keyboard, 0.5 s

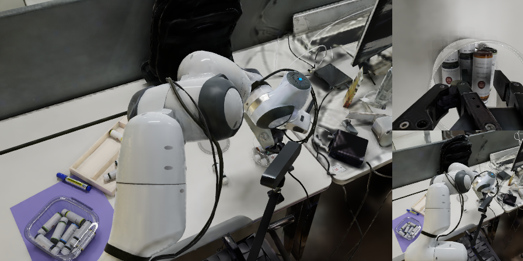R 244 952 776, -9 98 15, -40 -17 90, 33. Camera 1002, 0 75 66, 100 0 0

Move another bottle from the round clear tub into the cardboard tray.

> a1 f4
